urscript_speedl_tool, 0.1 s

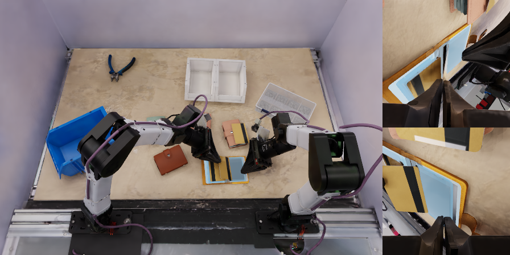R 191 939 343, -67 74 -4, 74 67 2, 0. L 92 917 374, 76 65 -8, 66 -75 5, 1. Camera 959, 0 88 48, 100 0 0

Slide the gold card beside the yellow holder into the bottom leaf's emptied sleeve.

speedl(in_tool([0.000, 0.000, 0.000, 0.00, 0.00, 0.00]), a=5) # right
rq_move(255) # right
speedl(in_tool([0.005, 0.009, 0.007, 0.00, 0.00, 0.00]), a=5) # left
rq_move(255) # left
